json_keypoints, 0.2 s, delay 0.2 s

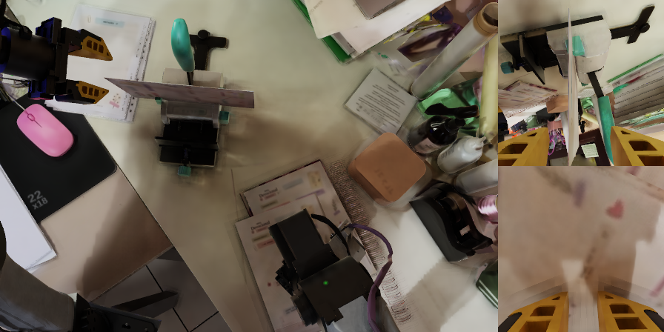R 163 -89 24, 4 4 -100, -54 -84 -5, 16. L 376 276 177, 26 -64 -73, 96 13 23, 40. Camera 156 4 758, 23 5 -97, 23 -97 0
{"right": {"points": [158.0, -93.4, 143.3, 172.5, -73.6, 24.4, 153.0, -104.3, 22.6]}, "left": {"points": [344.2, 352.8, 264.1, 404.5, 280.4, 184.0, 346.8, 272.5, 170.1]}}

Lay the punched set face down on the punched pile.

{"right": {"points": [146.0, -99.5, 143.3, 153.8, -85.0, 23.1, 135.0, -115.8, 23.6]}, "left": {"points": [339.8, 341.7, 270.2, 399.0, 266.0, 192.1, 339.9, 257.4, 179.5]}}
